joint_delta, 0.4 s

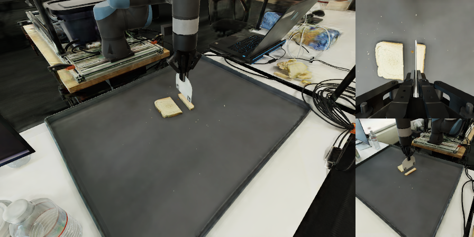R joints -193 -78 117 -129 -90 -180, 512 22 128, 1 0 -100, 22 98 0, 3. Camera 908 -357 468, -52 46 -72, 66 75 1

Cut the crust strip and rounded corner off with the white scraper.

R499495497504499499497
